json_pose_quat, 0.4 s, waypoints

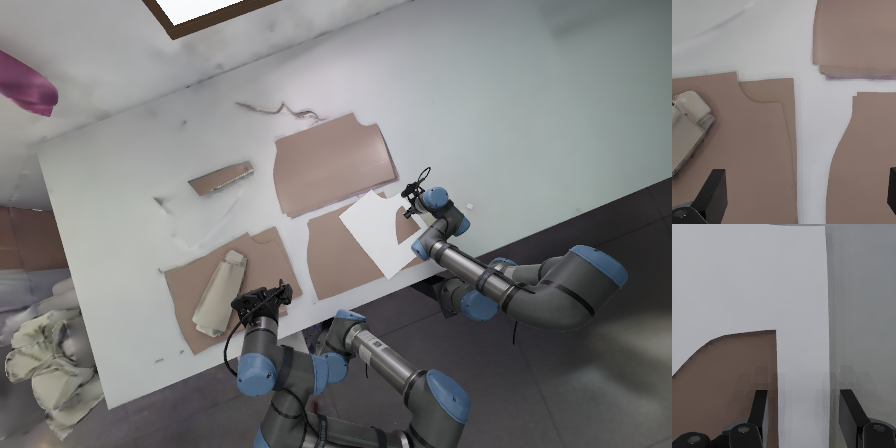R 434 -267 24, 0 0 -100, 28 -96 0, 42. L 372 358 425, 47 -1 -88, -1 -100 1, 88. Camera 409 122 1238, 8 -3 -100, -37 -93 0
{"right": {"position": [0.434, -0.267, 0.024], "rotation": [0.000, -0.990, -0.140, 0.001], "gripper": 0.042}, "left": {"position": [0.372, 0.358, 0.425], "rotation": [0.006, 0.970, -0.002, 0.244], "gripper": 0.088}}

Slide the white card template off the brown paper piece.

{"right": {"position": [0.434, -0.267, 0.012], "rotation": [0.000, -0.990, -0.141, 0.002], "gripper": 0.040}}
